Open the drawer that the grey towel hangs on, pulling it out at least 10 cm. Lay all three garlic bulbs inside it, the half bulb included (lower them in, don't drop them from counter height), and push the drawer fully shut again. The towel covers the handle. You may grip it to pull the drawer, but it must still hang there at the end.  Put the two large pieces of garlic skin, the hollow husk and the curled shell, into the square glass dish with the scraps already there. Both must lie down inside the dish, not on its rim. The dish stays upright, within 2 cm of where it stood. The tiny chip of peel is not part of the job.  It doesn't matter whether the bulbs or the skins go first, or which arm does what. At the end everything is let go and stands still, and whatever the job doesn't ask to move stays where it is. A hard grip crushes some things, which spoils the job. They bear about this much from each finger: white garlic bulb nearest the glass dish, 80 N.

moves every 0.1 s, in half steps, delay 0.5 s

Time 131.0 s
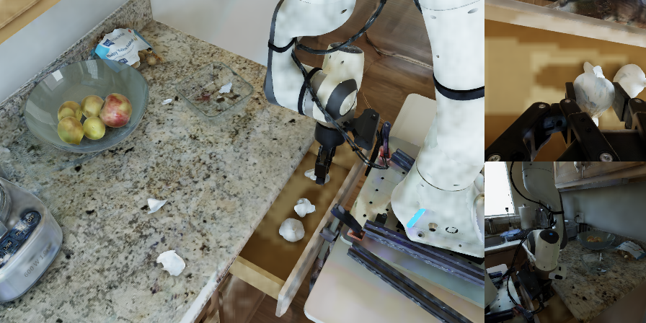C553 R551753430497597476465476409039e544582422

R499550507
R498550506503502503490
R498534509
R500520510
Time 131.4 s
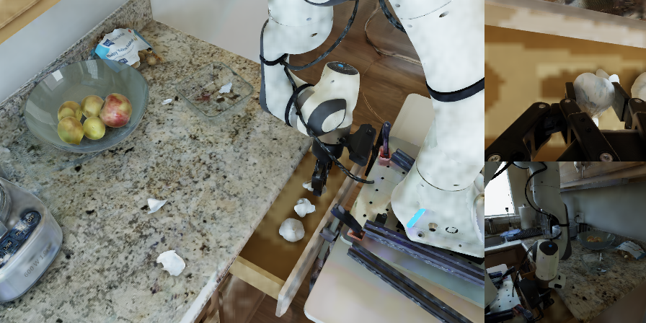C553 R551763430497598478463479410039e536593426

R498506512504500501515
R497496510504500501515
R497496510503500503515
R498496512503500503508
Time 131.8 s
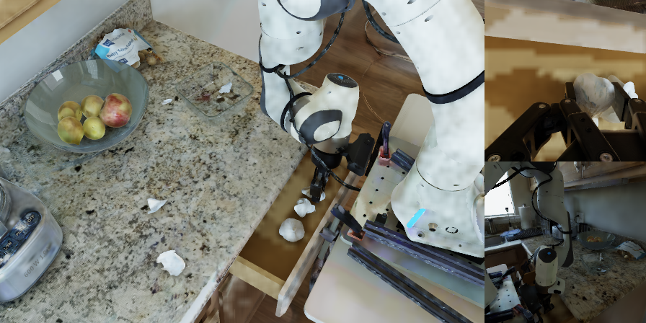C553 R551771430496598479462479410039e533599428

R499496507
R502496504
R503496500
R503496497
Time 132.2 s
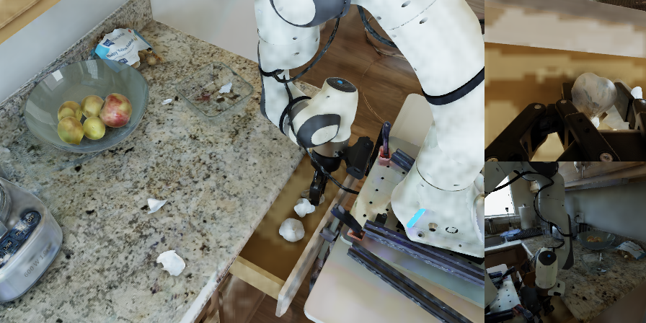C553 R551772430496598480462480410054e531602427

R503496497
R503496497
R503496497
R501496498
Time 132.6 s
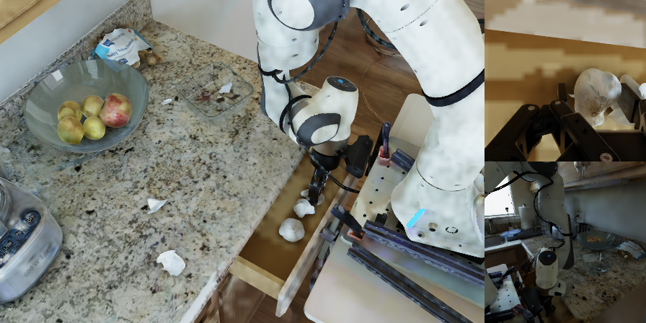C553 R550772432495598481462481410054e531602426

R498496499
R498496499
R497496500
R497496500
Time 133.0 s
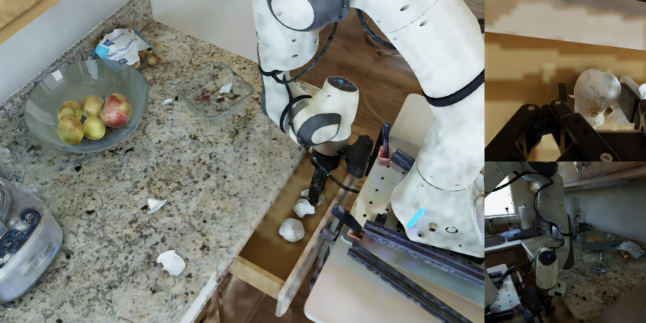C553 R551772431496598481462481410054e531602426

R497496500
R497496500
R497496500
R497496500
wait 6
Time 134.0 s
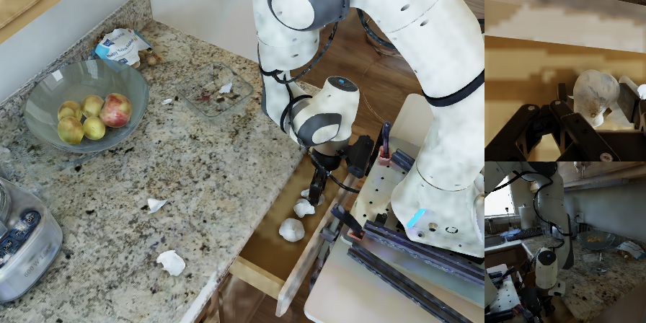C553 R551772431495598481462481410054e531602426

R502476501497498497500
R503450503495496496500
R505420504494496495500
R507398508495496493500
R508376512495496496500
R509360515493494499500
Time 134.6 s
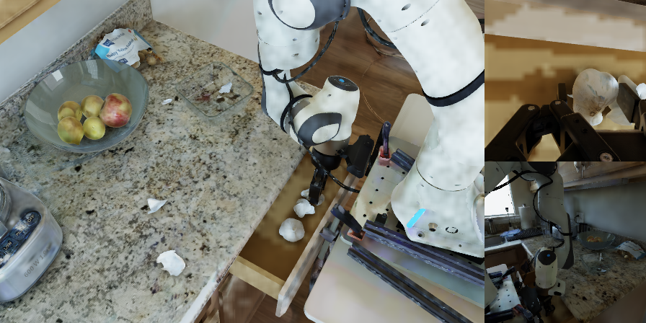C553 R551771431495598481462480409054e532599426

R507350516494498501500
R509346518494502501500
R501352514496506502500
R495360506494506501500
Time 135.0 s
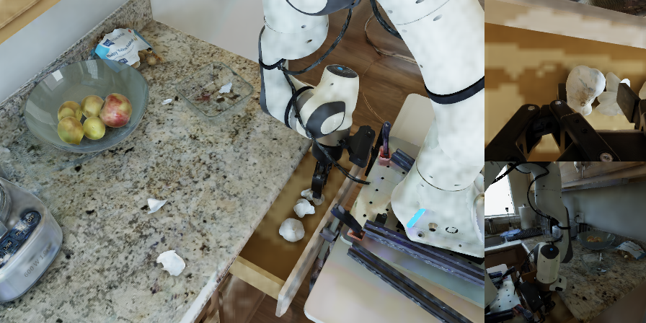C553 R551761431498597476466477409054e538590424

R482370503496506502500
R472376503497506500500
R453374504499506502500
R438368507500508500500
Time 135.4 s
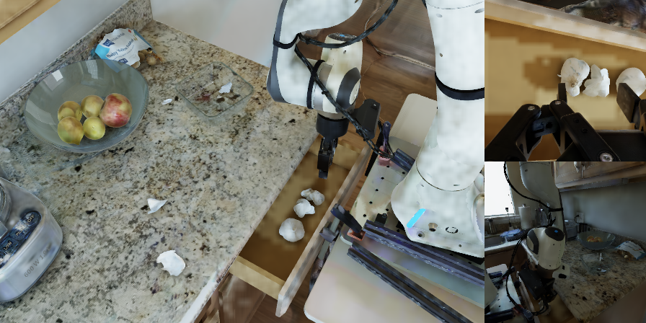C553 R553741435500596473468474409054e555572418

R406390476506512499500
R386414447511514499500
R373450413515516497505
R369478392518514494505
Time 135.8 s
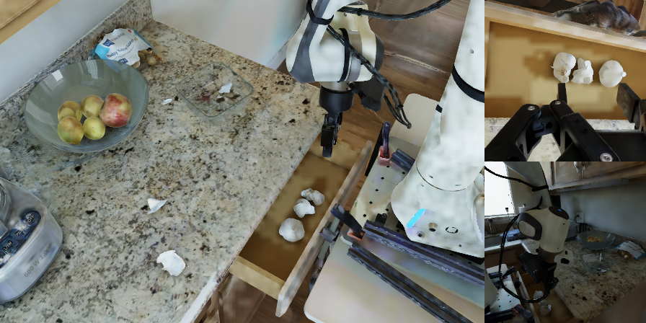C553 R552724436501595470467472410054e577560410

R367496385519516492505
R363506387519520495500
R357510390521520496500
R351514392521522496500
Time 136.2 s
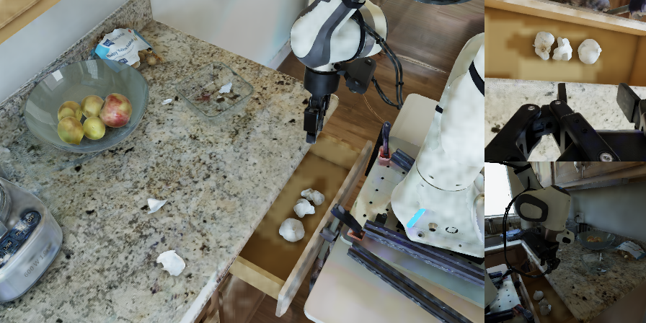C553 R537710430499596472463473411055e592556402

R345518390518522497505
R342522387518520497505
R340524386518520497505
R340526383518520497500
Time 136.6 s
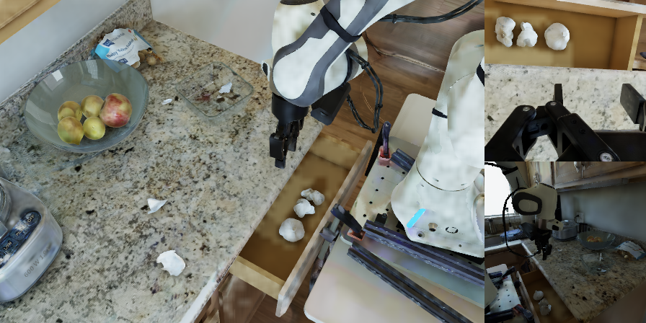C553 R520708410500598480457482412060e589556397

R338532379517520498500
R338540376516520500500
R351550385513518500500
R364560395510516498500
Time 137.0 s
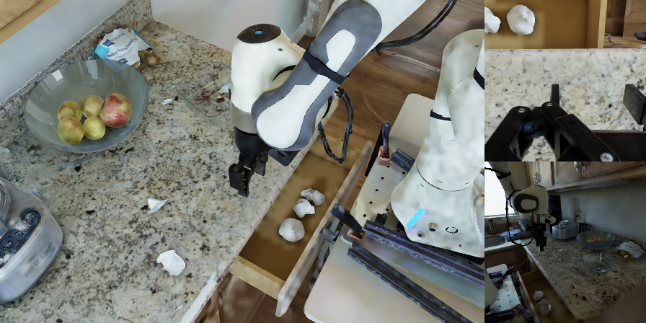C553 R501708393500599488448490415065e579557393

R389562421508512496500
R407560440508508496500
R435546466507506495500
R454532481505504497500
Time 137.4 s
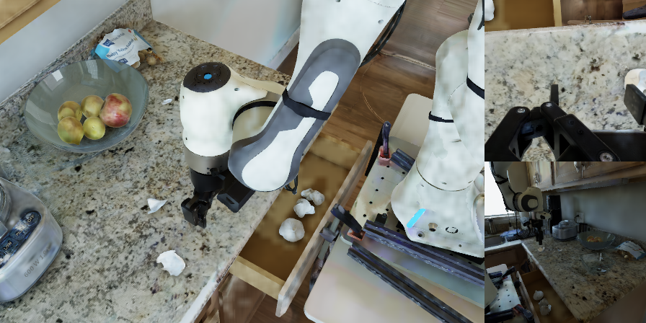C553 R482709375499600496441496419067e565562389

R469522490505504497500
R477514494504502498500
R481512492
R483512492
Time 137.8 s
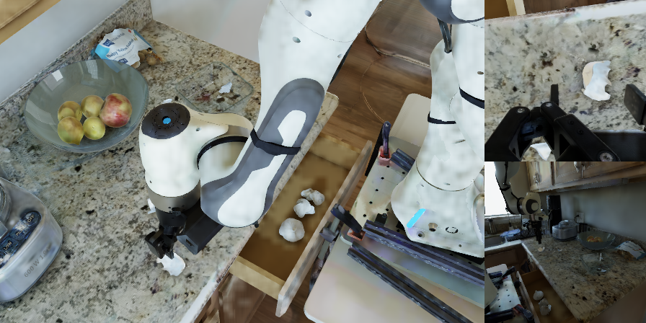C553 R470715365499600498438498421067e554568385

R486512492
R489512494
R494508498
R497504500
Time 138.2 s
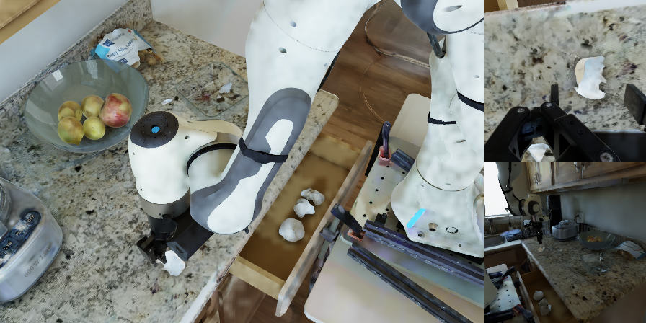C553 R468716365499600498437498422067e551570384

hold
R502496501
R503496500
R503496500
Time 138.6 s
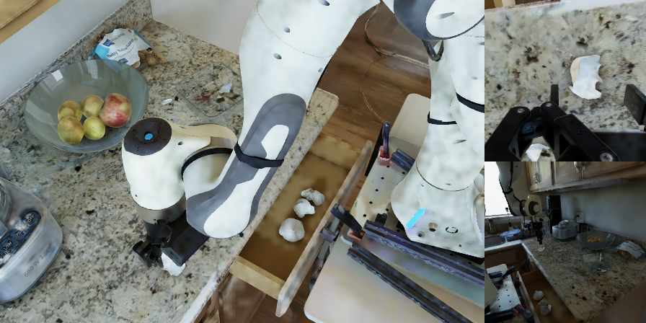C553 R467718363500600500437500422067e549571384

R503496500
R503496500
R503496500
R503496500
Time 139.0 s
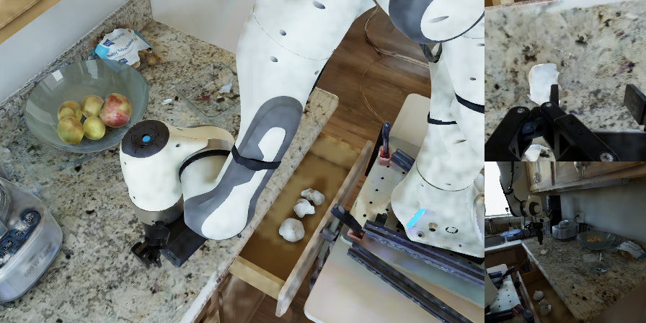C553 R466718364500600500437500422067e548572384

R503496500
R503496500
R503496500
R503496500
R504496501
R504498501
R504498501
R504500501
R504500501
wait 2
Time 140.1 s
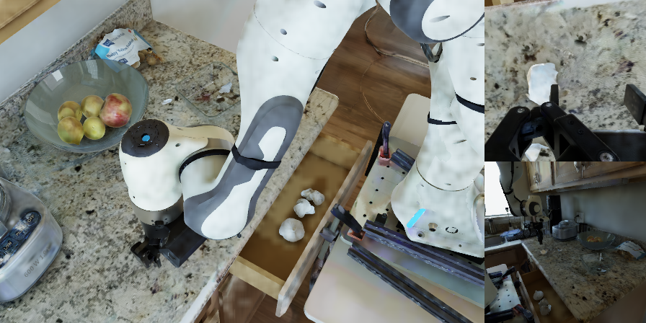C553 R466718363500600500437500422067e549572384

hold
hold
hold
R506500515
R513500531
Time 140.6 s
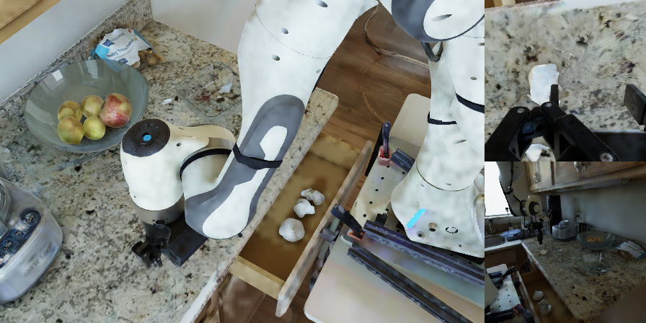C553 R467718364500600500437500422067e549571384

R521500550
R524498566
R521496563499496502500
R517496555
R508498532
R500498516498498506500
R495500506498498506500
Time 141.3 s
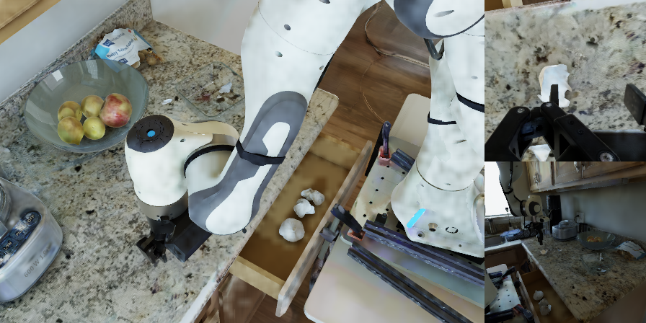C553 R470718369502600501437502423067e550570385

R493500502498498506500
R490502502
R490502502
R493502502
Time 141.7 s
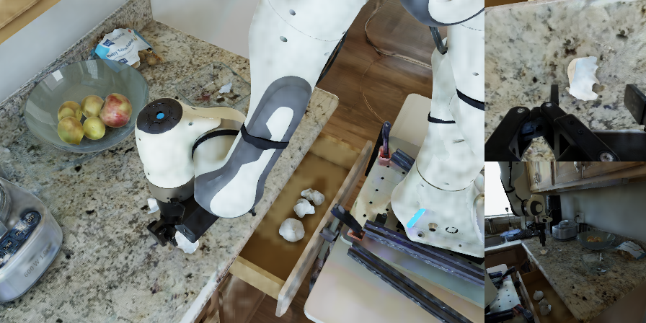C553 R473717375503600501437503422067e552569387

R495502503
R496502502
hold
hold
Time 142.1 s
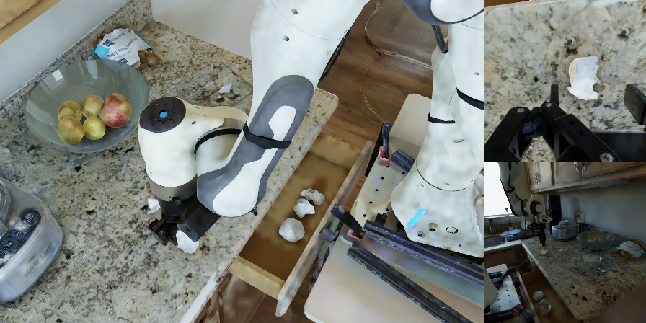C553 R473717375501600501438502421067e553569387

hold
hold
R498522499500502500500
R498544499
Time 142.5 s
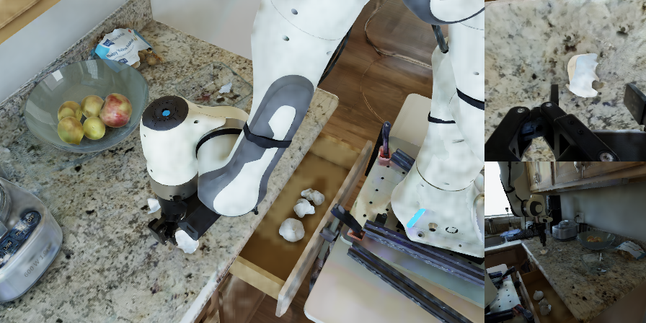C553 R472717376500600500438500421067e553569387

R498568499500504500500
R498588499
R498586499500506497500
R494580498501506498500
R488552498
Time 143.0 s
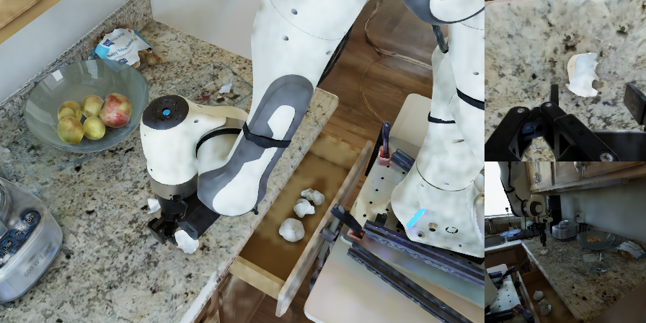C553 R472718376500600500438500422067e551570387

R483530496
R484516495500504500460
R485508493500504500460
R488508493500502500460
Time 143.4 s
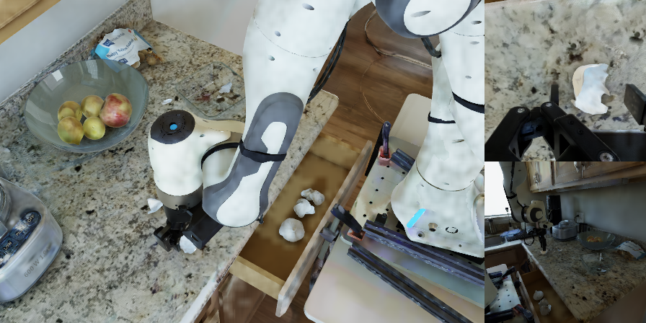C553 R474729376500600500437500422067e546574387

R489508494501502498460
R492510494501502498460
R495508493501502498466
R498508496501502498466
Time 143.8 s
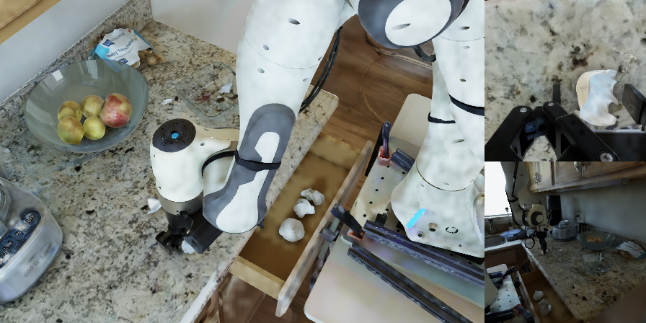C553 R473732376500600500436500423054e543576386

R501508498501500498466
R504508501
R504506501
R504506501
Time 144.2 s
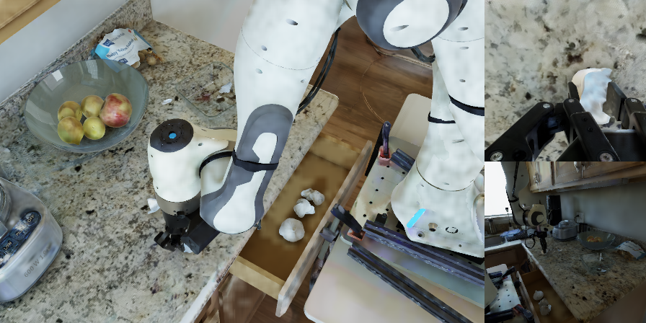C553 R472732376499600500436499423034e543577386

R504506501
R505480504
R505452507
R508410522
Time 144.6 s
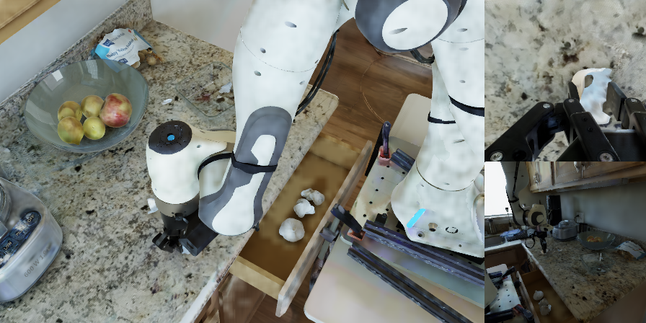C553 R471732375499600500436499424034e543576386

R511370534
R517368581
R526382621
R538418659
R544450677
R545470680
R543476673
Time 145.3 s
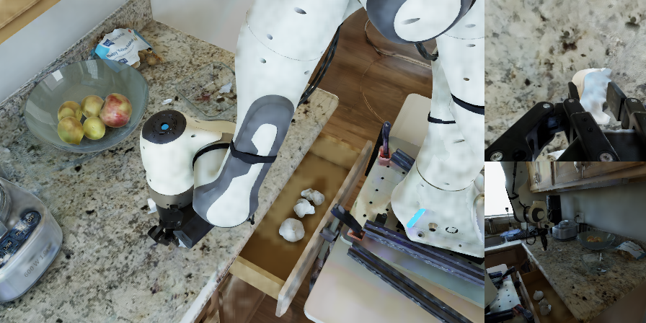C553 R469722379499600501435500424034e547573388

R538476667497496497490
R533476663497496497490
R527474663496494499490
R520476666496494499490
